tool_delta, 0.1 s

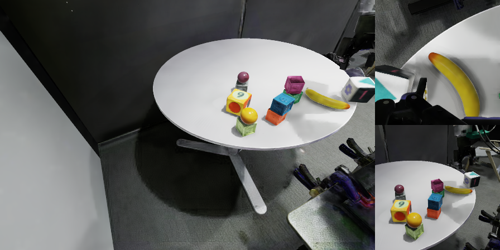R 555 364 580, 2 97 -25, -100 -1 -9, 88. Camera 540, -6 71 70, 100 9 0

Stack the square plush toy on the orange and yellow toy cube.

R465423525494511517499
